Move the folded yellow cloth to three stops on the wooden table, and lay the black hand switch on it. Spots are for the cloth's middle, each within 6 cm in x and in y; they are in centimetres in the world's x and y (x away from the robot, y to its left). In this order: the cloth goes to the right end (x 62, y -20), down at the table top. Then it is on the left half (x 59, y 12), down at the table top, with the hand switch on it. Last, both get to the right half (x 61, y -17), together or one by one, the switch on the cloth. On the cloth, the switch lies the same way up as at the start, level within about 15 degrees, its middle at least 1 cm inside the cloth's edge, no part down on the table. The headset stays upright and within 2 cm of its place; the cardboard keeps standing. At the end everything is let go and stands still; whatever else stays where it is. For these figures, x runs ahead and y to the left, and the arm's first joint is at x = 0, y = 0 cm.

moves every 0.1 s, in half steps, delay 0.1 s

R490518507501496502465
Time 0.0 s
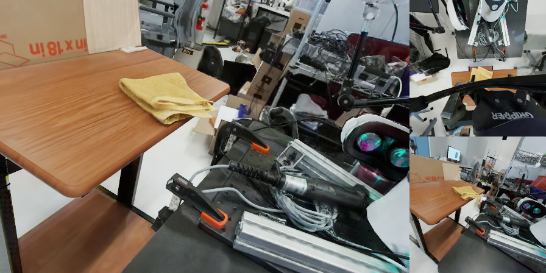C531 R523484375514599492454499411088e611398313

R481538514501494504465
R470562524502488506468
R461578531502484506478
R460582533502484506487
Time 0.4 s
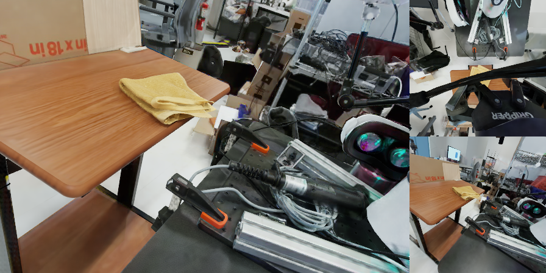C531 R521489377512599493457499410061e610398314

R457584536502484506500
R457584536502482506500
R456584539502482508500
R456586539502482508500
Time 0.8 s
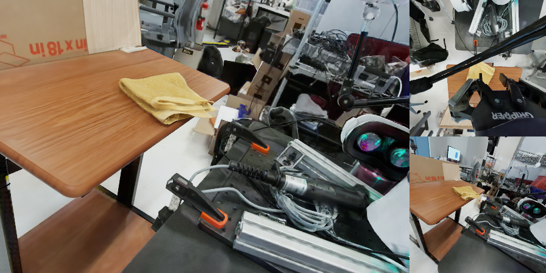C531 R515501381509599495464499407053e603397318

R456586539502482508500
R455586537502482508500
R454586535502482508500
R454586535502484508500
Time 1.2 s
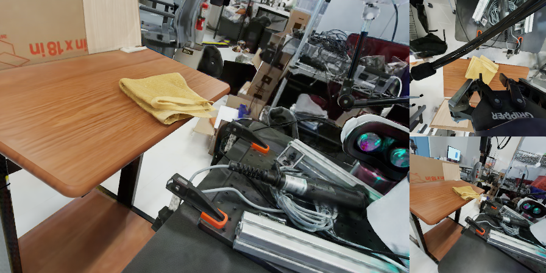C531 R509514386506600498472500404053e594398324

R454588535500484508500
R456590533500486508500
R457592530500488506500
R457592530500490506500
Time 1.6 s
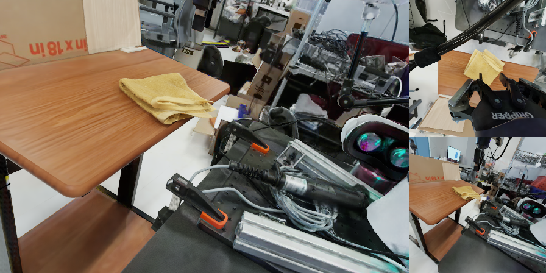C531 R504527390503600500479501402053e584400330

R459588529499492504500
R461578529499494504500
R464566526499496504500
R467554523
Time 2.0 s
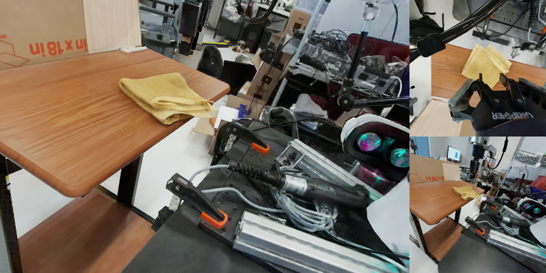C531 R500540393502600500483501402053e575403335

R473542521
R476526518
R479522515
R479518513
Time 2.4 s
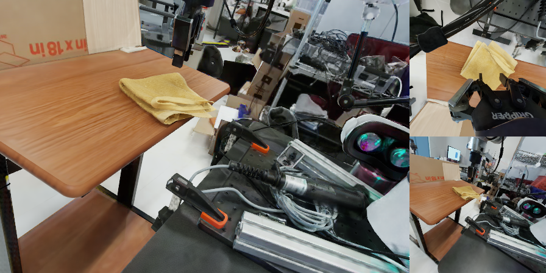C531 R498547394502600500483501401053e570406338

R481520512
R481520512
R481522512
R481522512
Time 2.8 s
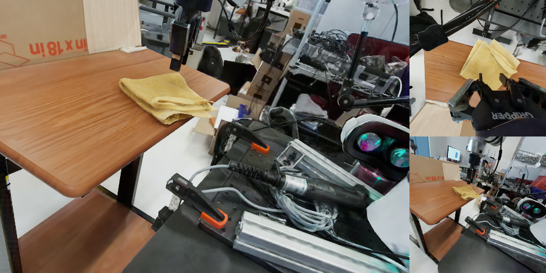C531 R498549395502600500483501401053e568407339

R483518512
R482512510
R484506509
R484502509
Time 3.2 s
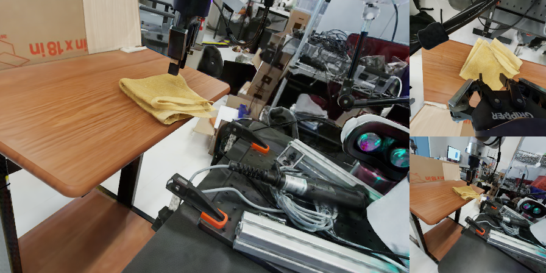C531 R497552395502600500483501401053e566408340

R485500507
R485500507
R487502506
R491502505
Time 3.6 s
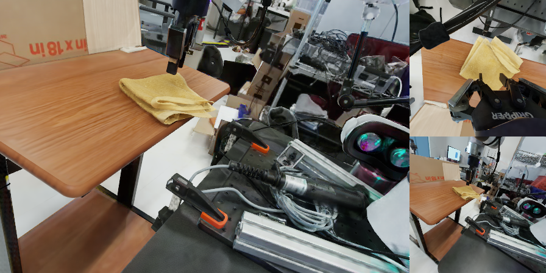C531 R496551396501600500483500401053e566409341

R497502503
hold
hold
hold
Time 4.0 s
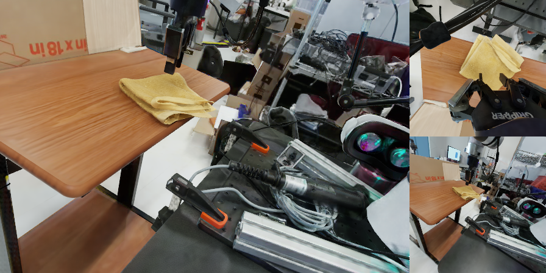C531 R495552396501600500484500401053e565409341

hold
R503520501
R502542499
R502560499
R501572497
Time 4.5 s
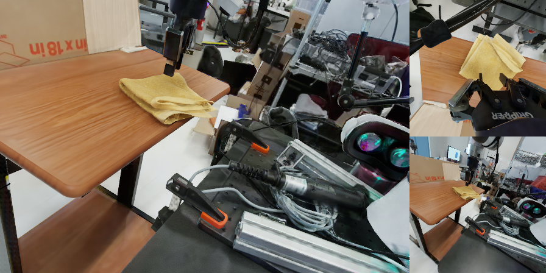C531 R495554397500600500483500401053e564410342

R501566502
R499554504
R492532534
R487514560
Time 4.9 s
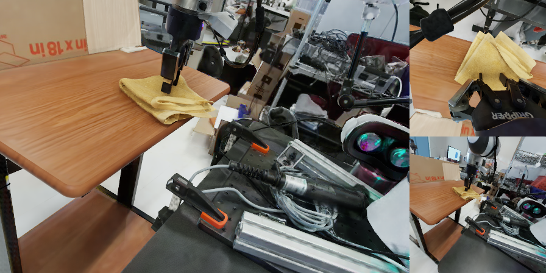C531 R496564396501600500483500401053e559414346

R482504585
R484506597
R485508593
R482508591
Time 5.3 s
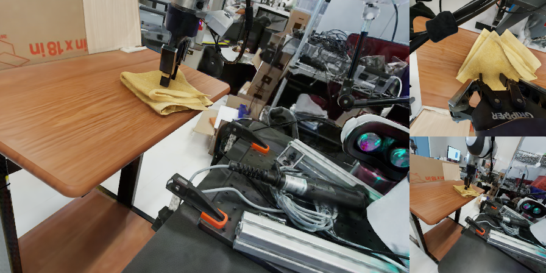C531 R494564408499600501483501401053e557418350

R480508590
R479506586
R479506586
R481506579
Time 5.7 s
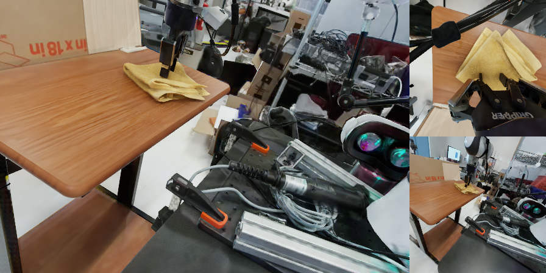C531 R492564422499600501483501401053e555423356

R482506570
R486506548
R488506535
R490504528
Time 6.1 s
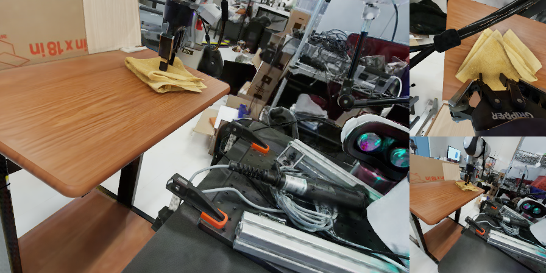C531 R490564433499600501483501401053e554428361

R491504519
R496498514
R497490509
R499476504
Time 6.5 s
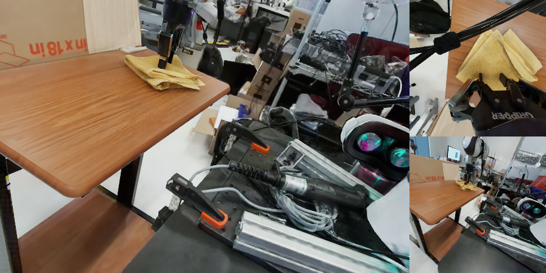C531 R489564436499600501483501401053e553430363

R500464500
R501466497
R503472495
R506476494
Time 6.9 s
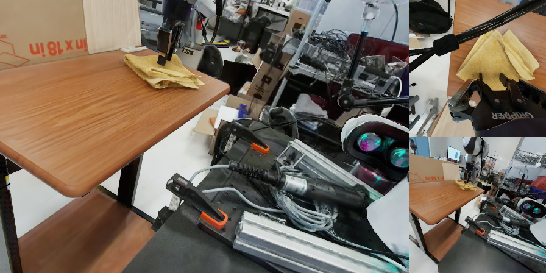C531 R488562437499600501483501401053e553430363

R508480491
R508482491
R508482491
R506484494
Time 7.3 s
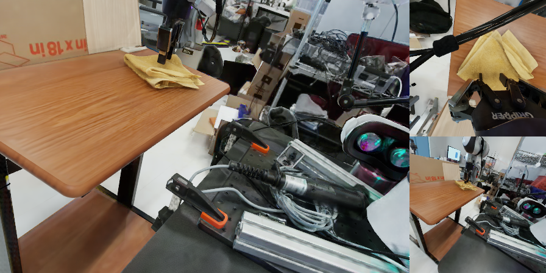C531 R488561437499600500483500401053e554430363

R505488496
R505494496
R506500498
R506504498
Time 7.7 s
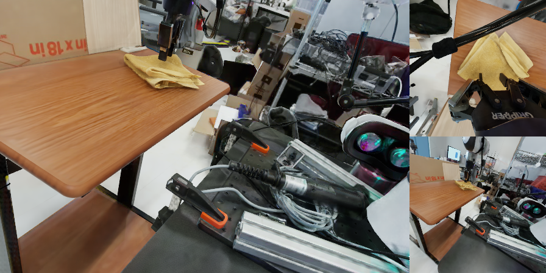C531 R488559436500600499483499401053e554428362

R506504498
R504504499
R504502499
hold
hold
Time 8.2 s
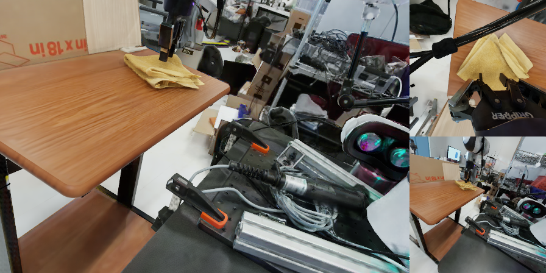C531 R489560436500600499483499401053e554428362

hold
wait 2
R499512503
R499524503
R497532499
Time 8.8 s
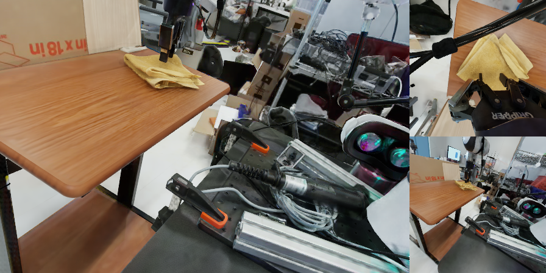C531 R489560436501600499484500401053e554428362

R492540496
R478536471
R463528447
R462520445
